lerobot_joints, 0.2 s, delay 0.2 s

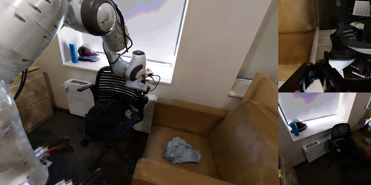R joints -1 45 8 -101 -2 164 -14, 731 89 26, 31 10 -95, -32 95 -1, 51. Camera 20 -416 523, 71 52 -48, 62 -78 8
{"j1.pos": -0.7, "j2.pos": 44.5, "j3.pos": 7.5, "j4.pos": -100.6, "j5.pos": -1.9, "j6.pos": 163.7, "j7.pos": -14.4, "grip.pos": 58}

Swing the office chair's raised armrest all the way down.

{"j1.pos": -4.6, "j2.pos": 50.4, "j3.pos": 10.2, "j4.pos": -108.6, "j5.pos": -1.7, "j6.pos": 183.6, "j7.pos": -17.2, "grip.pos": 12}
